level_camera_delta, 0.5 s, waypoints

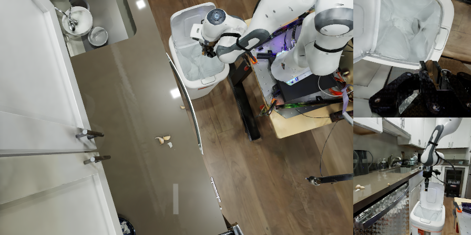R 150 1242 493, -1 100 0, 51 0 -86, 17. Camera 1149, 0 99 12, 100 0 0

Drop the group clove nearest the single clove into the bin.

R510560527500509500483
